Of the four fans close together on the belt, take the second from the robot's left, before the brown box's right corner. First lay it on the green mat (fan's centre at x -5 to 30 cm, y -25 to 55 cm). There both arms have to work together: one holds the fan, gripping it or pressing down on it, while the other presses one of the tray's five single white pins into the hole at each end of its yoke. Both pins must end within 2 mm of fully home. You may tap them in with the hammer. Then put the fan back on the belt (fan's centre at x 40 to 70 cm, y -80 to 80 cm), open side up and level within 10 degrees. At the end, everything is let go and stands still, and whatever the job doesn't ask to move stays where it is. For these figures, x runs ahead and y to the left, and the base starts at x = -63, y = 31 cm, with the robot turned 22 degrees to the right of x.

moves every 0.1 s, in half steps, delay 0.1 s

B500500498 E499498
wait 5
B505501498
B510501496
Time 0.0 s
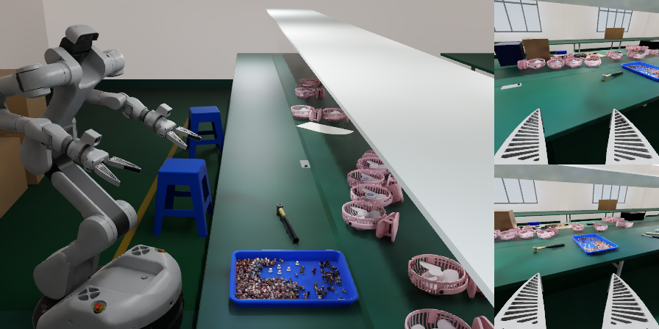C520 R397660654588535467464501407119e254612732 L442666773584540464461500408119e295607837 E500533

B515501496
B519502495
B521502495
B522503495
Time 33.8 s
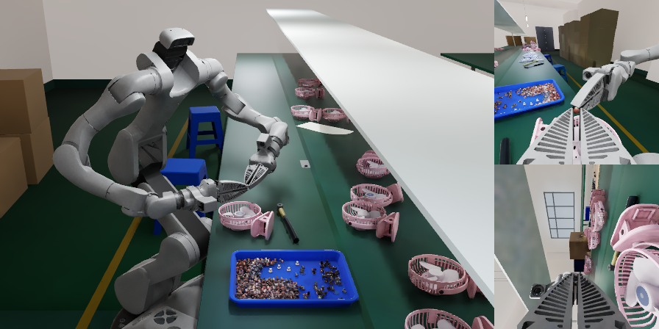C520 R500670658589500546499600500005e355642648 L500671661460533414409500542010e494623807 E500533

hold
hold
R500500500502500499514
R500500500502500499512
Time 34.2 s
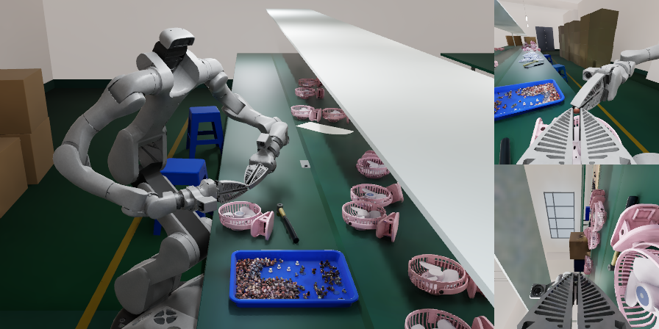C520 R499670658589500546500600500010e355642648 L500671661460533414409500542010e494623807 E500533

R501498502500500500507
R503496501
hold
hold
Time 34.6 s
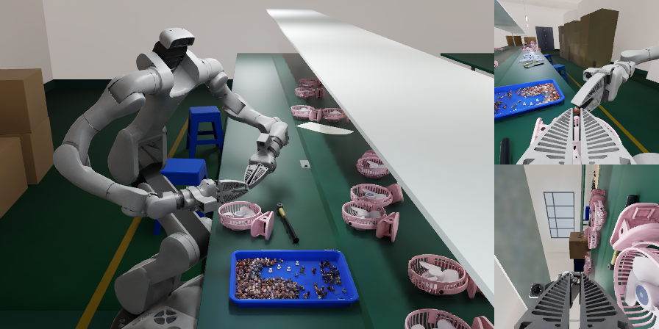C520 R499670658589500546499600500016e355642648 L500671661460533414409500542010e494623807 E500533

R494498480499500498500
R485500464
R483508461484500499500
R483512465471500501500
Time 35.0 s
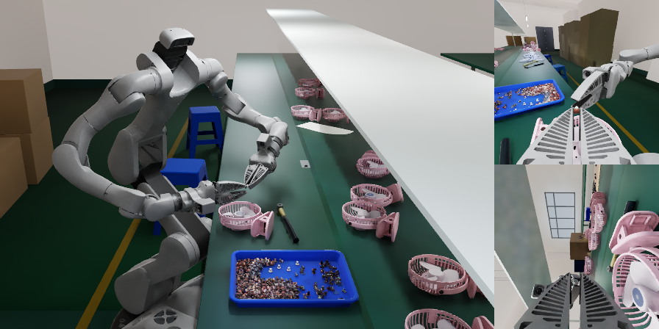C520 R497671653589502546500600496016e354641646 L500671661460533414409500542010e494623807 E500533

R487512478466498500500 L503502505
R489514488463498499500 L505504511500502500500
R493512490460500499500 L507504517500504500500
R494512492460500499500 L508502519499506498500
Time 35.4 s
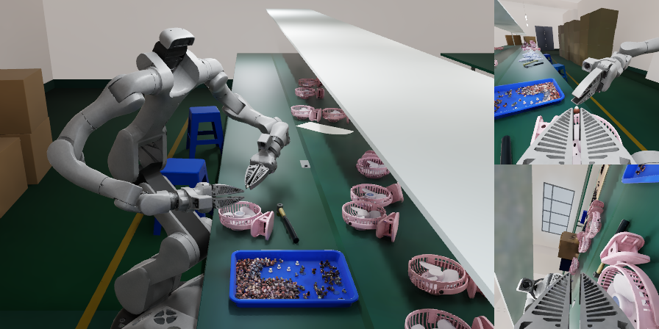C520 R495674649588513545501595469016e351638645 L501672663459534415410499543010e494623807 E500533

R495514493461500500500 L509502523497508499500
R495514493461500500500 L512502524498508501500
R493514493460498499500 L515504529500508500500e529476499
R494514492462498497500 L516506530499510498500e533468499
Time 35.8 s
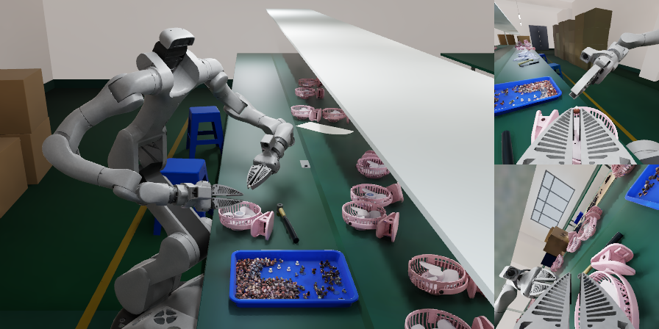C520 R495677647588525540502582443016e346634646 L503674668455533417412499548010e497621807 E500533

R494514492463500499500 L515512536501512497500
R494512492461500500500 L519512538502512499500
R494510492460500499500 L519514538500512500500
R494510492462500497500 L520516535497510499500e538472488
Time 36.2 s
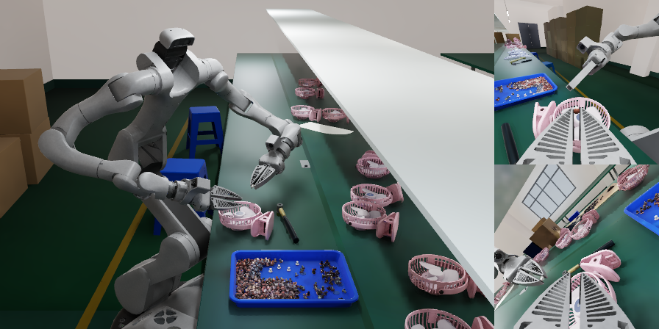C520 R494680645588534533503566425016e343631648 L506677675449535422416499554010e502618806 E500533

R495512493463500499500 L519518531497508499500e542468488
R495512496463500499500 L524522532501508497500
R495510496463498499500 L519520523501506497500
R496508498466498500500 L515518514e522488487
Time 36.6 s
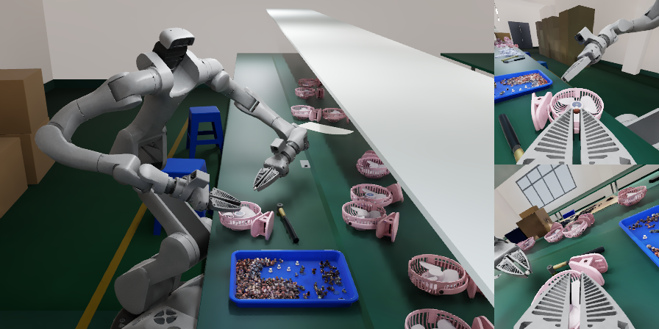C520 R493683643588542521503538408016e339626651 L510683682444535425420499560010e508614803 E500533

R497504502479500498500e491490516 L506514508e526480489
R497504502479500498500e491490518 L512508506
R498506497474500498500 L509508506497502499500
R498504497477500499500 L503510505e518492487
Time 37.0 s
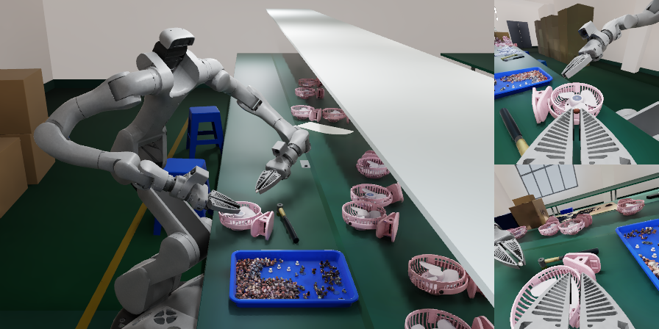C520 R492685642589545513504520402016e337624653 L510686684443535425420499560010e512613801 E500533

R497504499482498498500 L504508502e522484490
R498504501483498500500 L513502501
R497504499483500500500 L507502500
R498502501487500499500 L503502501
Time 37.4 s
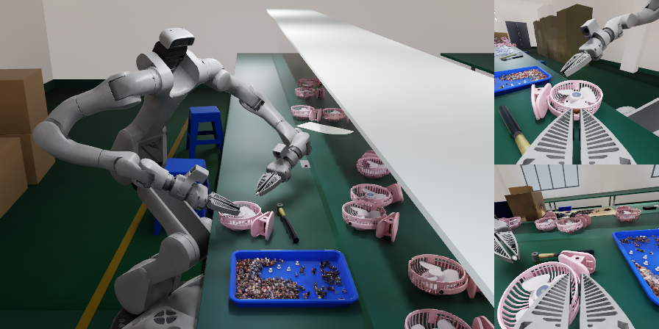C520 R492686641589546508504508400016e336622654 L511688684443535425420500560010e514612800 E500533

R498502501490500500500 L501504502
R498502501487500499500 L501506502e514490493
R499498503492498498500 Le513488494
R499496503 L509492499
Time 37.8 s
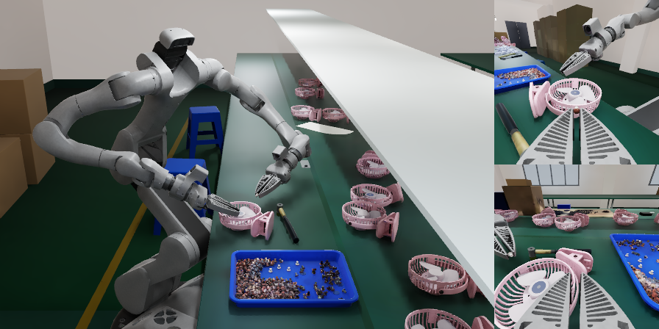C520 R491687641589546504504500400016e335621654 L511690685443535426421499561010e515612799 E500533

L503494498
L501494497
L501494497
L501494497
L501496497
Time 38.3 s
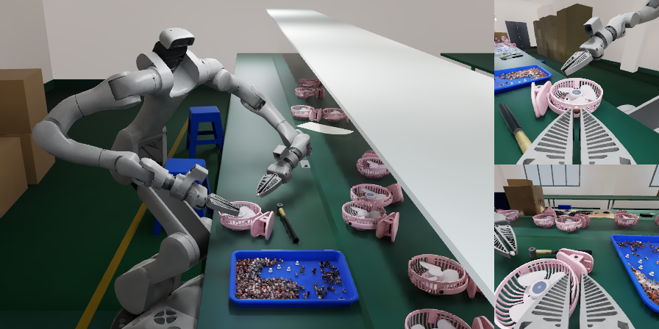C520 R491687641589546504505500400016e335621654 L511690684443535425420500561010e515612799 E500533

hold
hold
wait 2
R511510502499500503500 L498512501
R519518504 L497526499
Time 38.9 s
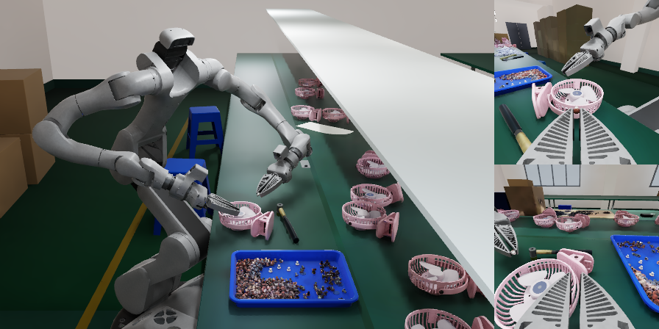C520 R492687641589546504505500400016e336621653 L511690684443534425420500560010e515612798 E500533

R523522501497500502500 L497534499498500501500
R519522496 L499530498
R514518495 L499524498e513508484
R512516496 L497520499e517500483
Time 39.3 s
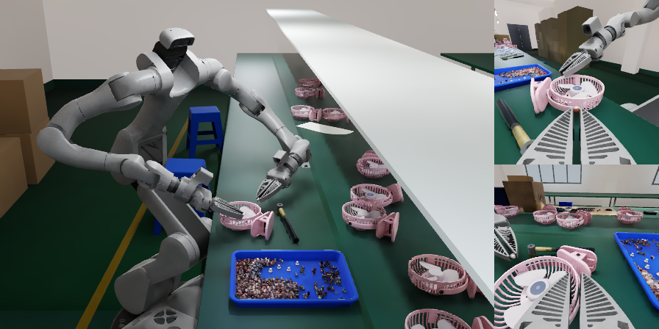C520 R495692642588547505506499400016e339626652 L510696684443533425420499560010e515617796 E500533

R510512498498502501500 L510510498499500498500
R509508496 L506508498
R505508497 L501510497
R505510497 L497512499e512500489
